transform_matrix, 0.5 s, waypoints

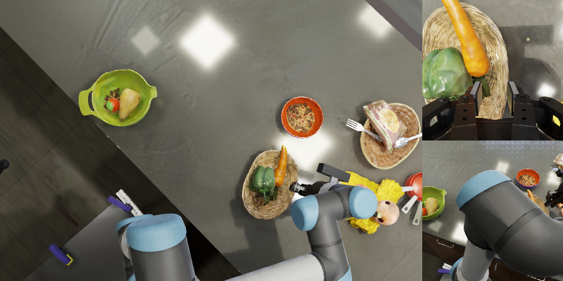R 515 -130 109, -15 31 -94, 39 -85 -35, 29. Camera 333 63 1367, 9 8 -99, 69 -72 0
matrix: 0.907 0.394 -0.149 0.515 0.422 -0.852 0.311 -0.130 -0.004 -0.345 -0.939 0.109; gripper: 0.029

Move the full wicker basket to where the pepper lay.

matrix: 0.907 0.396 -0.146 0.517 0.422 -0.853 0.308 -0.132 -0.002 -0.341 -0.940 0.112
